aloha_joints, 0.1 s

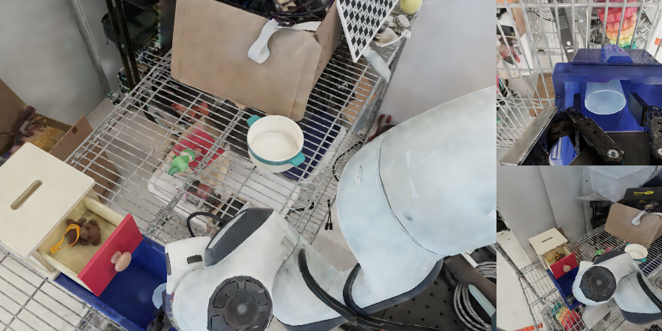R joints 29 42 -6 -108 -62 169 81, 626 294 79, 47 -4 -88, -5 100 -7, 60. Camera 393 402 847, 29 -45 -84, -84 -54 0
[0.507, 0.738, -0.104, -1.892, -1.075, 2.951, 1.410, 0.67]

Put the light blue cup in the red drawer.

[0.517, 0.767, -0.122, -1.871, -1.089, 2.973, 1.439, 0.68]
